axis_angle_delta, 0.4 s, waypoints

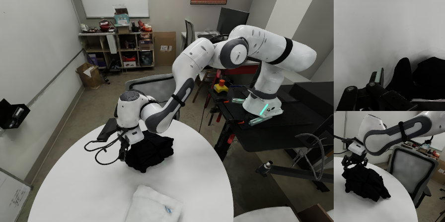R 790 186 72, 21 5 -98, -17 -98 -9, 88. Camera 641 609 694, -10 -76 -65, -99 12 1

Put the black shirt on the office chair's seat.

position: 0.2 1.0 0.1; rotation: -0.33 -0.92 0.23 2.4
